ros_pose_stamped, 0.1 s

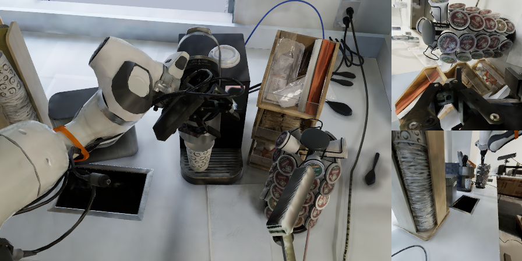R 549 -403 351, 7 -77 -63, -20 61 -77, 64. Camera -86 -388 1039, 66 6 -75, 9 -100 0
pose: {position: {x: 0.5494, y: -0.4033, z: 0.3511}, orientation: {x: 0.108, y: -0.896, z: 0.430, w: 0.010}}
gripper: {position: 0.0636}

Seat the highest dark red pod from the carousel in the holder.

pose: {position: {x: 0.5499, y: -0.4679, z: 0.3487}, orientation: {x: 0.092, y: -0.867, z: 0.488, w: 0.038}}
gripper: {position: 0.0644}
